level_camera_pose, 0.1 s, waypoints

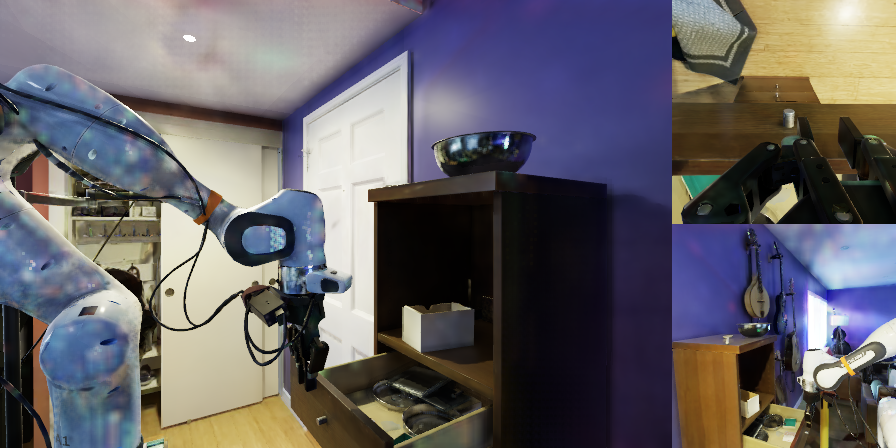R -52 289 602, 3 100 5, -51 -3 86, 25. Camera 513, 0 0 100, 100 -1 0
R487572401503600505449497586025

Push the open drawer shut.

R488577400507600505451499587026
